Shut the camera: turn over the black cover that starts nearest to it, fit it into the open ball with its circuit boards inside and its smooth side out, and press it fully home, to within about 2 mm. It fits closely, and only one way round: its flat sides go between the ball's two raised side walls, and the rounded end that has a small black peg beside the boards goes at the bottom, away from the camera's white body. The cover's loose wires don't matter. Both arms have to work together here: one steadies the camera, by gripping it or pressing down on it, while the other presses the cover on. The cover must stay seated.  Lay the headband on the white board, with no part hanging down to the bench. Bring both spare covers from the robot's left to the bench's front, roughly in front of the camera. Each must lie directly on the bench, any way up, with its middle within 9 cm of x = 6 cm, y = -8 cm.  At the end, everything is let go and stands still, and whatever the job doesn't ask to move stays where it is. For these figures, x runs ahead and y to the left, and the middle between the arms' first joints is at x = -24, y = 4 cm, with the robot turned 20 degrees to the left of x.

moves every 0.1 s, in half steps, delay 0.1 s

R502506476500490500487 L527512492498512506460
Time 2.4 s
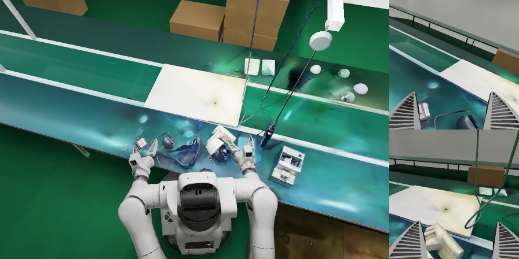C560 R560773395491535593600499510119e550738229 L430777383492531595594470518119e457738221

R503512452498480500486 L555524486495524510460
R505518458496486500494 L541522487495520508460e427478479
R505518456496486500500 L541522485495520510465e415476482
R506518446498480500500e538456478 L561528482493528512474
R505518458498486500500e535464482 L545522485495520508495
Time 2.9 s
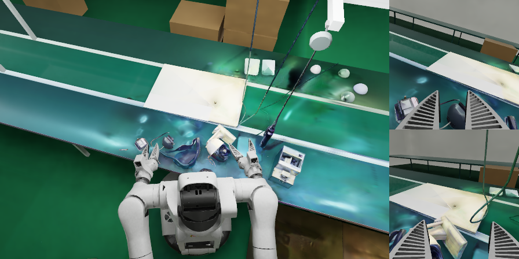C560 R561775386478535591597499523104e553731225 L440781380506534594597477502042e445734218

R501518458496484500500 L543524485495520510500
R504516446496480500500 L557528482493526512500
R505516460498486500500 L545520487495520508500
R505516458498486500500 L543524485495520508500e449496507
R504516448498480500500 L555530482493526512500e439498512
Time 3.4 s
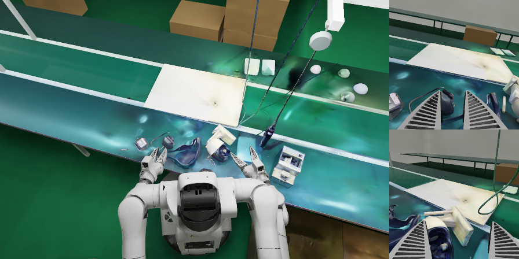C560 R561778375466536587593500537104e560725222 L452787376520539590598484485038e434732218

R505514460498486498500 L543520487495520510500
R505514460498484498500 L545520487495520510500
R504514446498478500500e516502501 L559524484495526512500
R505514460498486500500e504506502 L545518489497520508500
R508510464498488500500 L545518489497520508500
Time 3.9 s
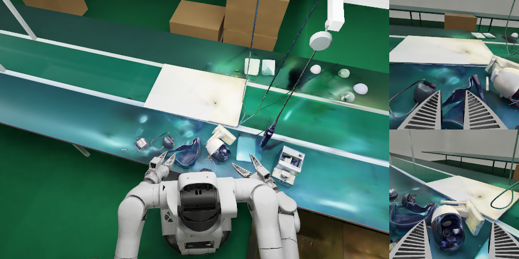C560 R562782363452538579586500552104e565723222 L464792372533545583594492467038e422733222

R507510452500480500500 L557526484493526510500
R504510464500484500500 L543520487495520508500
R504510468498486500500 L541514491497520508500
R505508462500484500500e512512505 L545518487497522510500
R505510462500486500500e512510505 L543518489497520510500
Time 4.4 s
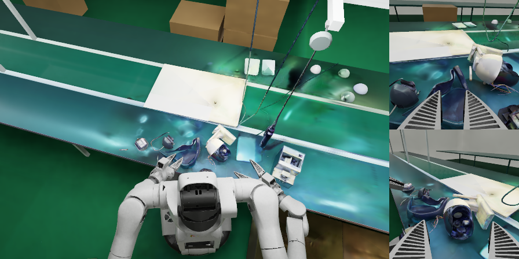C560 R563785353442539571578501563104e569723222 L475798369544551574587496450038e413738228

R505504482500492500500 L524510494498512506500
R503504486500492500500 L520508497498510504500
R501504482500492500500 L522508496498510504500
R503504482500494498500 L520508495500510504500e474510528
R503502486500494498500 L516506497500508504500e476506524
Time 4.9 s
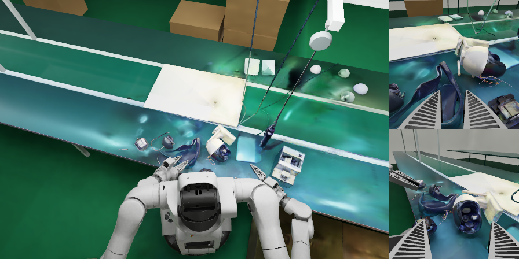C560 R563786347436539566572502569104e573724223 L482800367550555567581499441038e407742236

R503502488e526486502 L514508495498506504500
R503502490500496500500e528482500 L512506497498506502500
R501504486500494502500 L510502499500506502500
R501504488 L512504497
R499504490500496500500 L512506495498504502500
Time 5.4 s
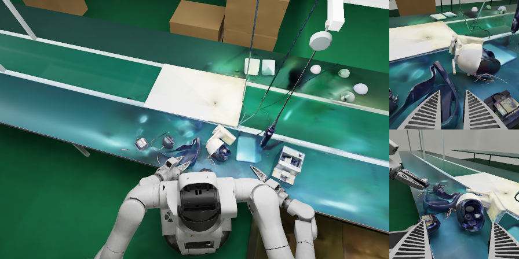C560 R564787344434539564570502572104e576722223 L485802366552556564577500437038e403743240

R498502494e516490501 L506506498500504504500
Re514490501
R500500496
hold
hold
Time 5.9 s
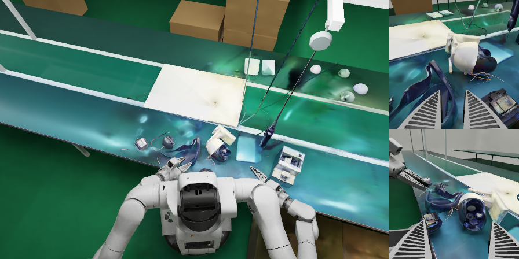C560 R564787343433539563568501573104e578721224 L487802366553557563576501435038e402745243

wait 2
L505528512
L514554523500498500500
L510548523
L508546523
L510550523500498500500
L508548523
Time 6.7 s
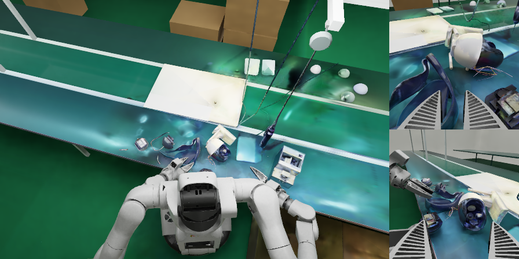C560 R564787343433539563568501573104e578721224 L490814370552558563577501436038e403750247

L505524516
L503520512
L505524510
L505524510
L503518510
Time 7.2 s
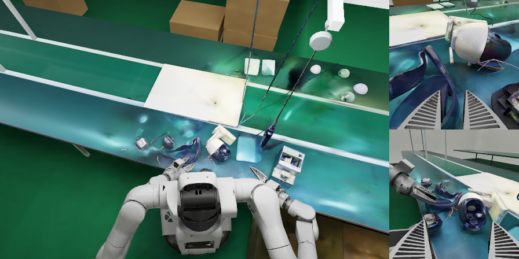C560 R564787343433539563568501573104e578721224 L492822372552558563577501436038e404754251

L503514508
L504512506
L502510506
L502510506
L502510506
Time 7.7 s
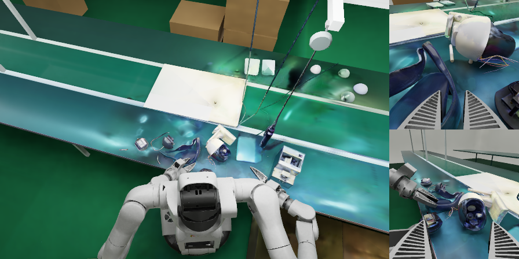C560 R564787343433539563568501573104e578721224 L493826374552558563577501436038e405756252

L502510506
L502506504
hold
hold
hold
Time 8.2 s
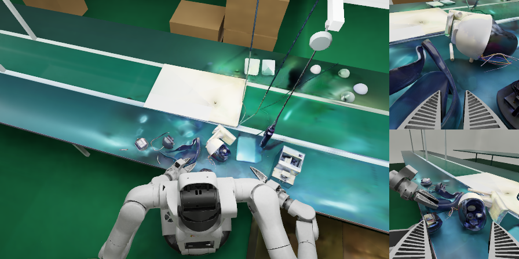C560 R564787343433539563568501573104e578721224 L493827374552558563577501436038e405757253

L500498502500498498491
L500500500500498500491
L500500498500500500483
L500502496500500500483
L500500498500500500485
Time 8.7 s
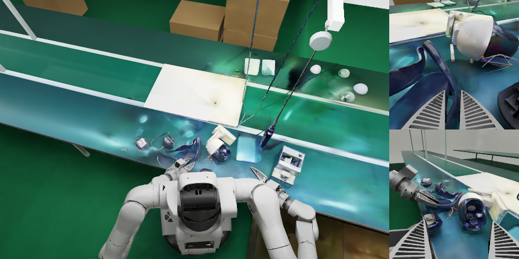C560 R564787343433539563568501573104e578721224 L493827375551557564577501437018e406757253

L500500500500500500489
L500500500500500500491
L500500500500500500493
L500500500500500500495
L500500500500500500495
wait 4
L500454500
L500410500
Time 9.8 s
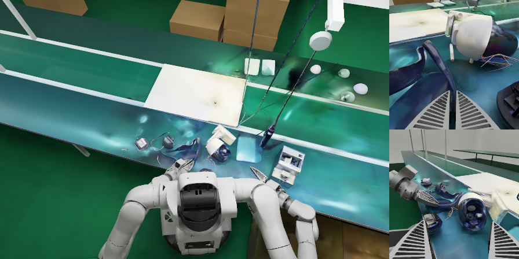C560 R564787343433539563568501573104e578721224 L493826375551557564577501437007e406757253

L504386498
L504388496
L510408529
L516430561502498498493
L517460579502496498493
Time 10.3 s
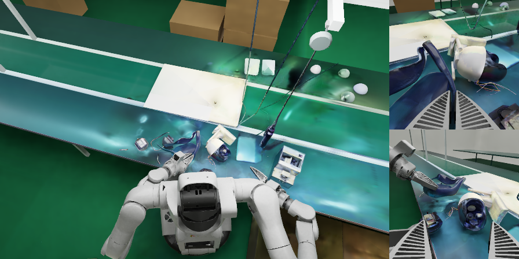C560 R564787343433539563568501573104e578721224 L493803377551558563578501437007e406761259

L516480583504496498493
L515494581502496500494
L509494551
L508494553502498498494
L516502563502496498494
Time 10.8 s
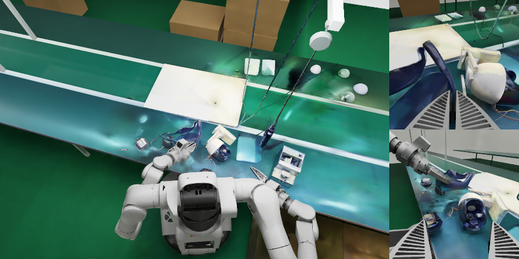C560 R564787343433539563568501573104e578721224 L496801394549558565580501439007e412772279

L517502573
L509496549
L509496551500498500494
L516502561500496500494
L515498575
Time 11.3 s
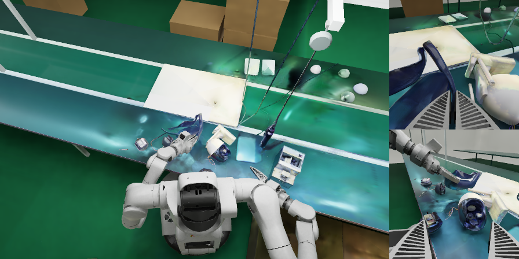C560 R564787343433539563568501573104e578721224 L499802407548558566581501441007e417775292

L509496549
L511494551502498500494
L516498565502496500494
L515496579
L511492551
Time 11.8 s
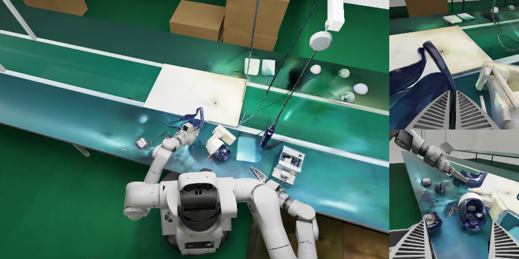C560 R564787343433539563568501573104e578721224 L502804422545558568583501444007e422776305

L511492551502498498494
L516498565502496498494
L517496577
L513492549e507490543
L513492551502498500494
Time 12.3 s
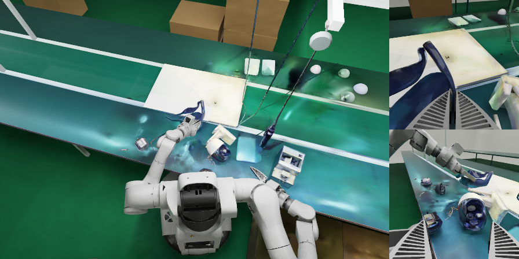C560 R564787343433539563568501573104e578721224 L504805436544558569584501446007e427774316

L518496563500496500494
L519494575
L515490549
L513492551504498498494
L516496565502496498494
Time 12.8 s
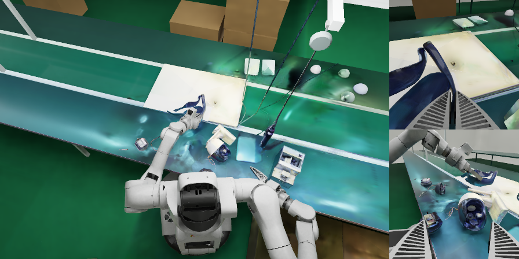C560 R564787343433539563568501573104e578721224 L507806449542558570585501448007e431771326

L517496575
L513490549
L513490551504498500494
L516496565
L519494575502496500494
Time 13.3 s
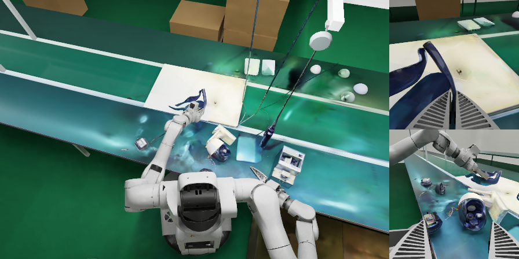C560 R564787343433539563568501573104e578721224 L509808463540558571587500450007e435767336

L513490549
L515502545
L512522557502498500494
L514524559
L512508537
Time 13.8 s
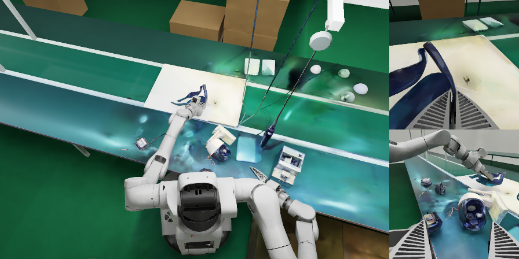C560 R564787343433539563568501573104e578721224 L512812476538558572588500452006e440760345

L507512517
L504524506
L504528502
L504524500
L504520500
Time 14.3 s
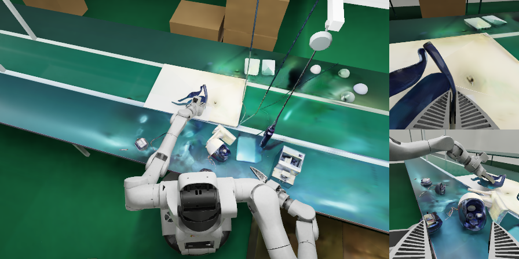C560 R564787343433539563568501573104e578721224 L512818480538558572588501453006e441758347

L504516500
L506512500
L506510500
L504510500
L504508502
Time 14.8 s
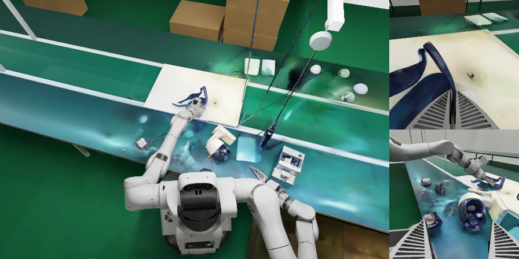C560 R564787343433539563568501573104e578721224 L512822480538558572588501453006e442758347

L504510500
L504504500
hold
hold
hold
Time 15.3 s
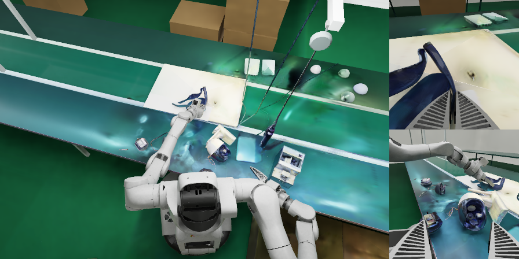C560 R564787343433539563568501573104e578721224 L513823480538557572588501453006e442758347

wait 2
L502500500500500500540
L502500500500500500540
L502500500500498500538
L500498500500498500515
L500500500500500500507
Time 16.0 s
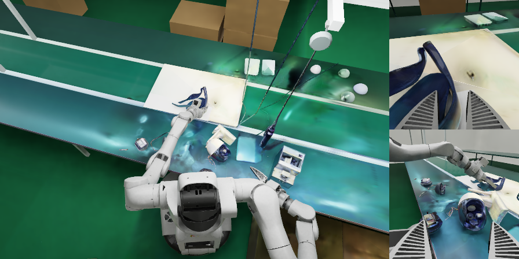C560 R564787343433539563568501573104e578721224 L513823480538557573588501453051e442758347

hold
hold
hold
L493456487
L486414475
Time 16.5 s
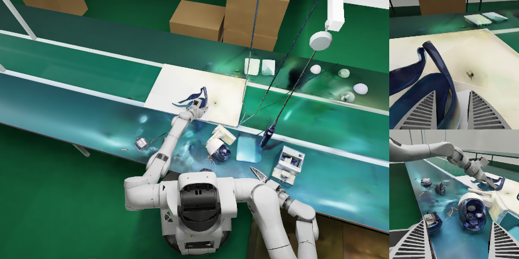C560 R564787343433539563568501573104e578721224 L513822479538557573588501453054e442759347

L488418443497508510500
L496440416493518520500
L498460416493518522500
L493466431495516522500
L496470438495516520500
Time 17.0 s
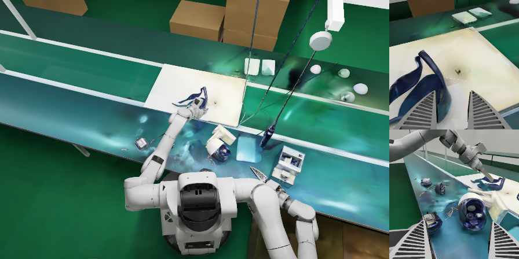C560 R564787343433539563568501573104e578721224 L512806463538565566582509443054e435759345

L494468441495514518500
L494468437495514520500
L484468443494512524500e403366574
L479460432494514528500e414346578
L472454416492518532500e427336573
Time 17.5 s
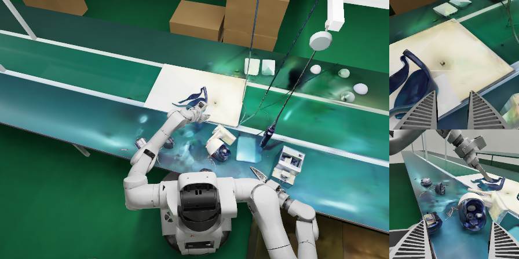C560 R564787343433539563568501573104e578721224 L515801449539572558572516433054e424747353

L468450412492520532500e443336566
L464452407492520534500e460342559
L464454409494520534500e477354549
L471456420496518530500e493376540
L483462433498518524500e506402528
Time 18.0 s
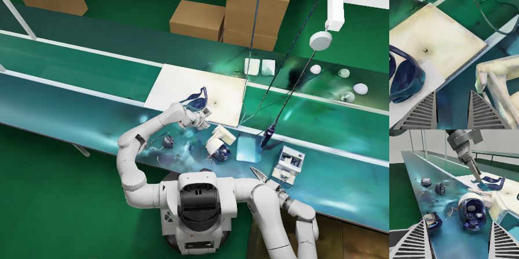C560 R564787343433539563568501573104e578721224 L513796428531583547557524421054e417722364

L496472444499518518500
L502482442497516516500
L502490434495518516500e519430515
L505490432493520514500e517426513
L506484438493520512500
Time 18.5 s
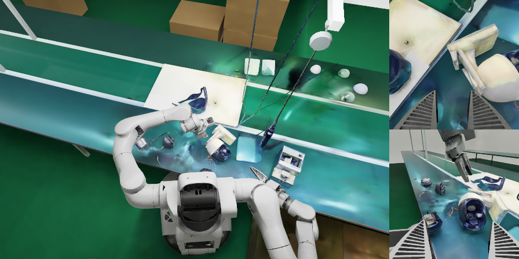C560 R564787343433539563569501573104e578721224 L511794410523590538539527412054e420704369

L506488434493520512500
L503494426491522511500e522442505
L503494430491522511500e522438503
L506488436493520510500
L507492430491522509500
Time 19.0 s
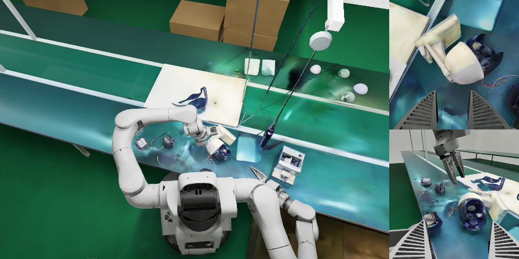C560 R564787343433539563569501573104e578721224 L511792393519594527520523405054e426691371

L503498426489522511500
L501502424489522511500e538444499
L501502424489522511500e540442497
L506494438493520510500
L504508436493522512500
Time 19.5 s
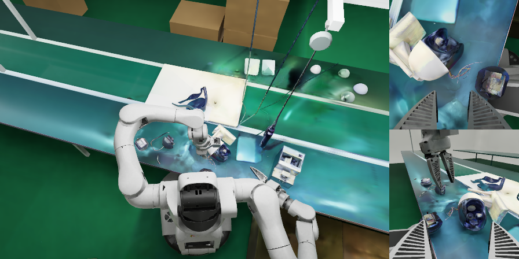C560 R564787343433539563569501573104e578721224 L512793375514598514500514401054e434681371

L499520428489522513500
L498522436489520511500e546480497
L500510466496512506500
L504510474498510504500
L502516470496510506500
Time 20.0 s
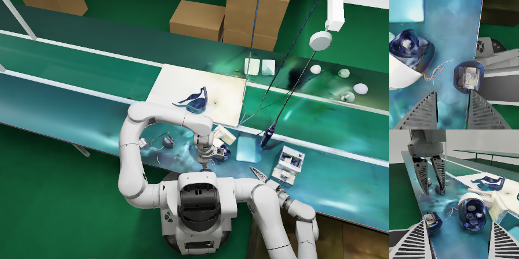C560 R564787343433539563569501573104e578721224 L512796362508600506484507402054e443678371

L498520468494510506500e530482494
L500516474496508506500e527472492
L505506484498508502500
L503506486498506502500
L499508484e521470489
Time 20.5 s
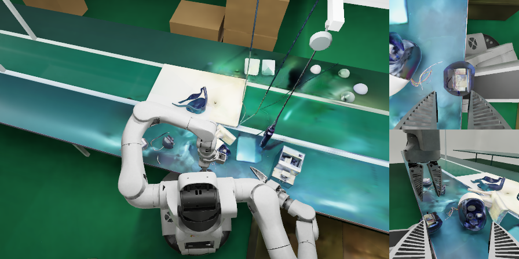C560 R564787343433539563569501573104e578721224 L513800357504600502477503403054e449676370

L499508484498504502500e525458484
L506500494500504500500
L503504492500504502500
L501506492e523472486
L500504494e517472487
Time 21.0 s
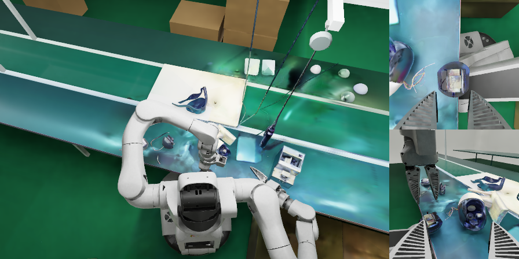C560 R564787343433539563569501573104e578721224 L512802353502600500474501403054e452671368

L504496502
hold
hold
hold
L504530500498498500515
L506558500498496500515
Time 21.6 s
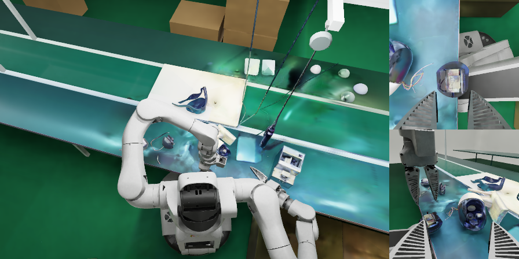C560 R564787343433539563569501573104e578721224 L512803354502600501474501403058e455668367

L508564495498494500508e536520500
L510540497e535498492
L510528503
L504532502
L502532496
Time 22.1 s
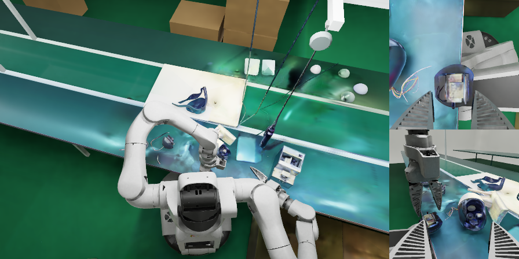C560 R564787343433539563569501573104e578721224 L513814354502600500477501403068e460672367

L502528498e516510499
L502522500e516506497
L504514500
L502514500
L502514500
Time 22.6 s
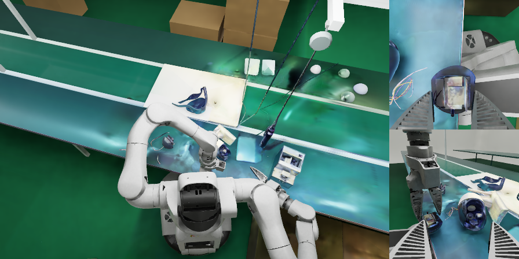C560 R564787343433539563569501573104e578721224 L513820353502600500477501403068e462675367

L502514500
L502514500
L502512500
L502508500
L502504500
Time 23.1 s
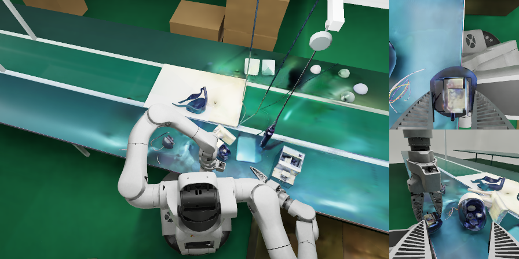C560 R564787343433539563569501573104e578721224 L513823353502600500477501403068e463677368

hold
hold
L500502498500500500494
L500502500500500500494
L500500500500500500488
L500500500500500500488
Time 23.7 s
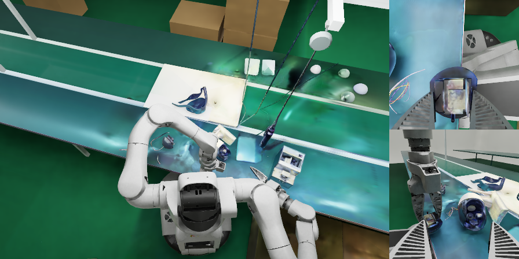C560 R564787343433539563569501573104e578721224 L514823353502600500477501403060e463678368

L500500498500500500488
L500500498500500500488
L500500498500500500488
L498500498500500500488
L498500498500500500488
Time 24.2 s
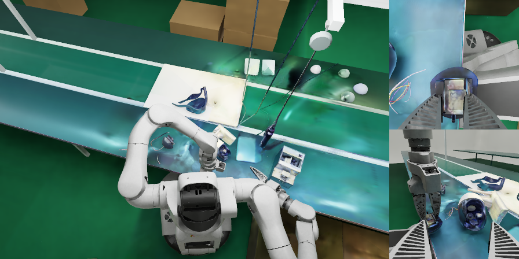C560 R564787343433539563569501573104e578721224 L514823354502600501476501403034e463678368

L498500498500498500488
L500500500500498500488
L500500500500500500494
L500500500500500500494
L500500500500500500494
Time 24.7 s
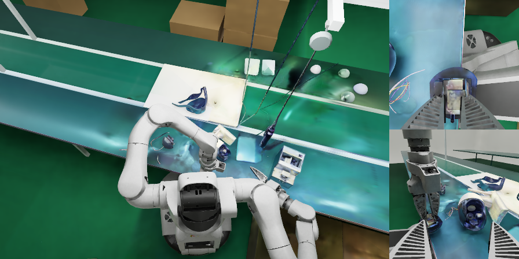C560 R564787343433539563569501573104e578721224 L514823353502600500477501403026e463677368

L500500500500500500504
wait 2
L500470502500504498500
L500440502500506496500
L499428510502508494500
L499446516501516488500
L501462518501526480500
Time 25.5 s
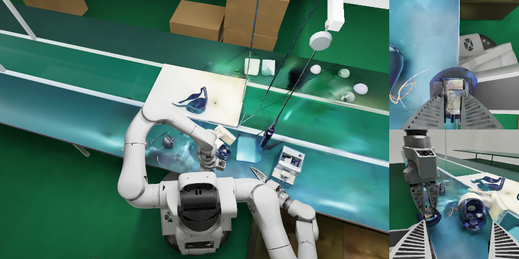C560 R564787343433539563569501573104e578721224 L514813353507600499471501404026e456671367

L501472512502528476500
Re510492501 L505474510500528474500
Re510492501 L503476510500528474500
L505476510500528474500
L507474511500528474500
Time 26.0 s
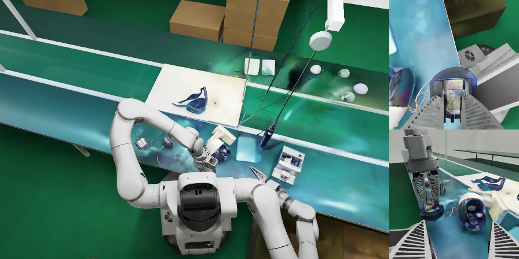C560 R564787343433539562568501573104e579720224 L515808356527596495448510415026e435668367

L507474513500528474500
L509472513500528474500
L509472511502528472500e425520481
L509474515504528472500e429528481
L507478513502526472500
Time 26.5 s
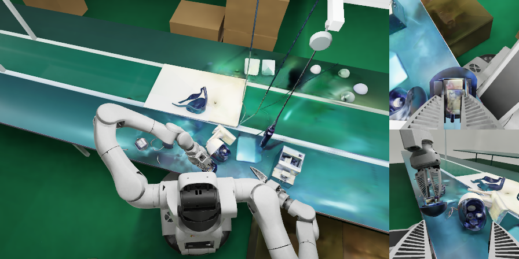C560 R564787343433539563568501573104e579720224 L517802359546588486431525432026e417670362

L507478513502526472500
L505478512504526472500
R487500509504494506500 L505478512508524470500
R477498518507490513500 L505478510508524470500
R472496526511488513500 L505478510508522470500
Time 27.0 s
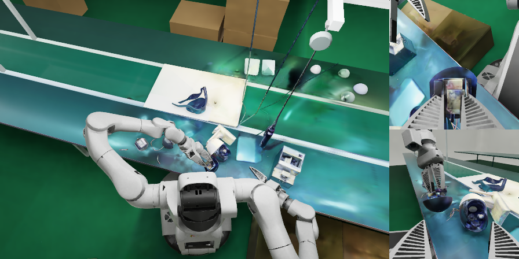C560 R562787343430537562567503574104e581722225 L519797362562575477425546452026e405678359

R472494528513488513500e544536531 L505478510510520469500
R472494528513488515500e550532535 L505478510512520469500
R474496526511486513500 L505480510512518469500
R472494526511486513500 L505480508512518469500e484552497
R472494528511488513500 L503482508512516469500e486554497
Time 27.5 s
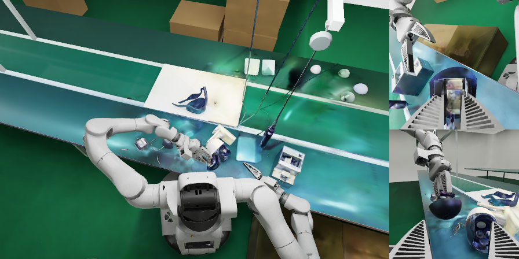C560 R555786349420522557559504581104e590731233 L521791365575559472434570473026e401687358

R474494530513488513500e543534547 L502486506512516469500
R474492530513488515500e549530551 L502484506512516469500
R474496526511486513500 L504484504512516469500
R472494526513486513500 L504486504512516469500
R485494521510492507500e529516538 L502494500505510480500
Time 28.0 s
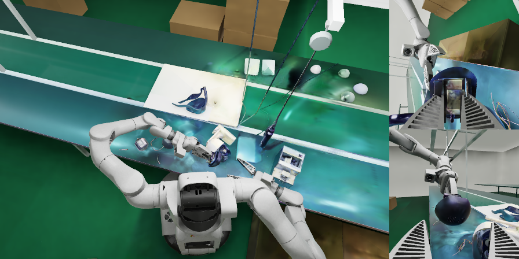C560 R548786354413506549549505587104e597741243 L522786368585540466455589493026e400699359

R489494521508494505500e536506536 L504496500503508484500
R483496515508492507500 L506490506509510481500
R483496517507492509500 L504490504507510480500
R491494513506496504500e524504530 L502496500503506488500
R493494512506496502500e532494530 L504498502503504492500
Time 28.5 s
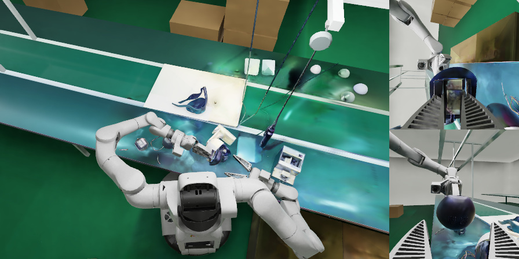C560 R545785358411497545545503589104e601747251 L522784369587529461470595502026e403706360

R491498507506494502500 L504494504505506490500
R491498509506496504500 L506494504505506488500
R491496511506496504500e518506529 L506496504505506488500
R491494511506496504500e524500532 L504496506505504490500
R493496514506496502500 L505494508505504490500
